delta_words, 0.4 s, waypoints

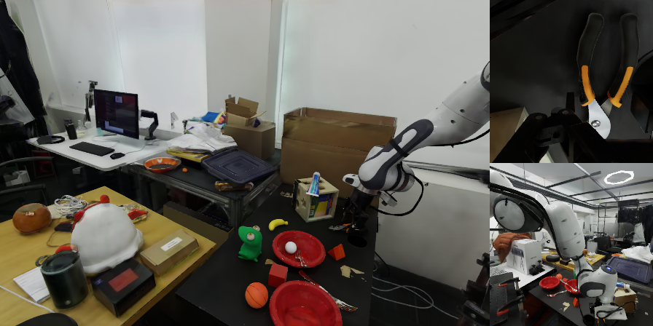R 435 587 811, -21 98 0, 3 1 -100, 60. Camera 610, 1 37 93, 100 -2 0

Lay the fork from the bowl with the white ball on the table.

R left 74 up 122 near 61 tipnear 7 cw 26 tipright 5
